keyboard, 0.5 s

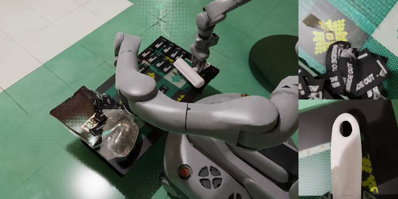R 273 1113 967, 2 100 0, 56 -1 -83, 31. L -75 1051 718, 1 100 10, 100 -1 -3, 51. Camera 1163, 1 82 57, 100 -2 0

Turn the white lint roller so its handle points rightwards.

R> d4 f14 q11 x10 L> d1 r1 s1
